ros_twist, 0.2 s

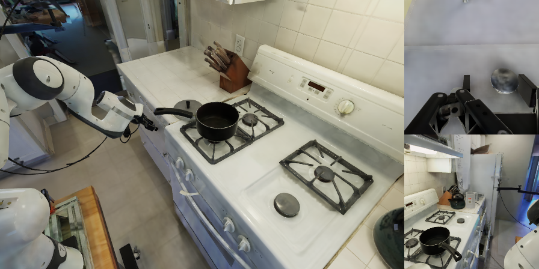R 507 539 -137, 60 2 -80, -3 100 0, 60. Camera 277 -335 634, 39 60 -70, 84 -54 0

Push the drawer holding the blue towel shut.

twist: {linear: {x: 0.066, y: 0.004, z: 0.000}, angular: {x: 0.01, y: 0.00, z: 0.00}}
gripper: {position: 0.060}
